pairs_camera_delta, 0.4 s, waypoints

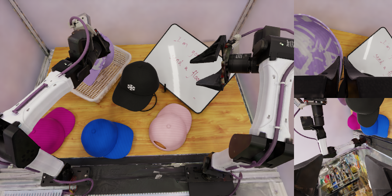R 164 -85 569, -83 -9 54, 35 67 65, 85. L -170 -226 736, 12 -71 69, 92 -18 -35, 4. Camera 847, -1 -49 -87

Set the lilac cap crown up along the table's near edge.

R: position x=-2 y=-4 z=-9 rotation rx=-0.1 ry=-1.7 rz=+0.8 grip=+1 | L: position x=+21 y=-1 z=-73 rotation rx=+5.2 ry=+8.4 rz=-5.2 grip=-4
